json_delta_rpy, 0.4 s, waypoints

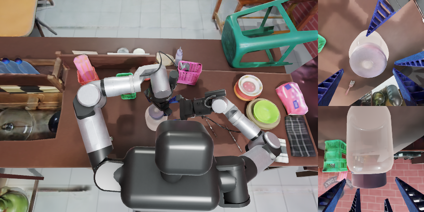R 325 2 177, 0 86 -50, -100 0 0, 103. L 332 52 225, 1 0 -100, -69 -73 0, 103. Camera -18 41 1144, 37 0 -93, 2 -100 1

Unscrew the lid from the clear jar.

{"right": {"position": {"x": 0.8, "y": 25.6, "z": -24.5}, "rotation": {"roll": 0.1, "pitch": 0.1, "yaw": -0.1}}, "left": {"position": {"x": -1.4, "y": 2.2, "z": -43.5}, "rotation": {"roll": 0.2, "pitch": 0.1, "yaw": 0.0}}}
